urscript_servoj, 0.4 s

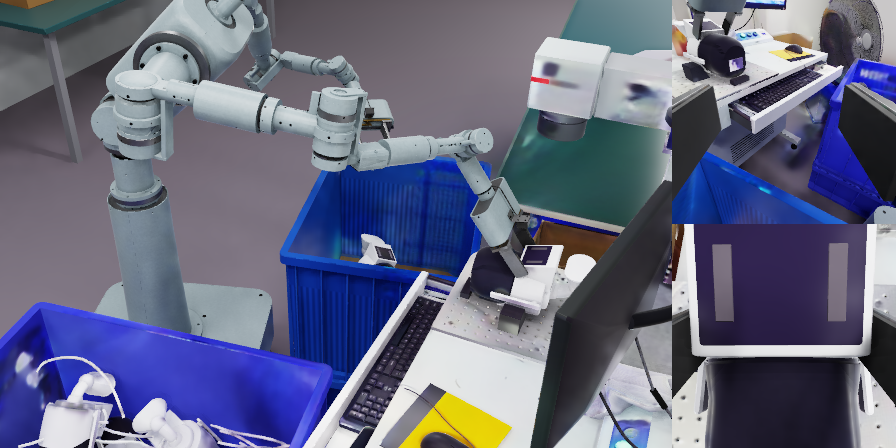R joints 39 81 -7 -46 58 61 68, 793 -264 669, 56 -16 -81, -31 -95 -3, 88. L joints -133 -55 122 -124 -82 36 50, 427 131 724, 30 -94 -19, -95 -32 7, 73. Camera 515 -1621 1666, -9 82 -56, 99 11 0
servoj([0.6783, 1.4212, -0.1191, -0.7988, 1.0123, 1.0621, 1.1804]) # right
rq_move(0) # right
servoj([-2.3175, -0.9657, 2.1264, -2.1676, -1.4252, 0.6229, 0.8800]) # left
rq_move(43) # left

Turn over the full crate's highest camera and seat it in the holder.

servoj([0.7259, 1.3917, -0.1313, -0.9181, 1.0154, 1.1272, 1.2469]) # right
servoj([-2.3226, -0.9666, 2.1334, -2.1650, -1.4128, 0.6209, 0.8658]) # left
rq_move(45) # left
